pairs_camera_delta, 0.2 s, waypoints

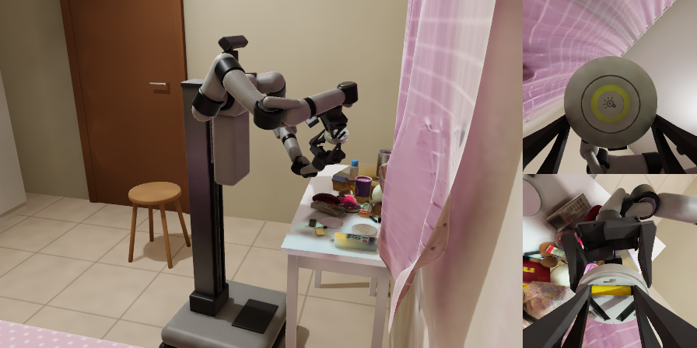R 261 -156 1610, 3 67 74, -37 -68 63, 47. L 266 -135 1633, 30 -75 -59, -47 -65 59, 88. Base. Camera 728, 0 -94 -34

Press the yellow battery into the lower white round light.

R: position x=-1 y=-6 z=-5 rotation rx=+0.4 ry=-0.1 rz=+0.0 grip=+3 | L: position x=+0 y=-1 z=+0 rotation rx=+0.4 ry=-0.3 rz=+0.0 grip=-18
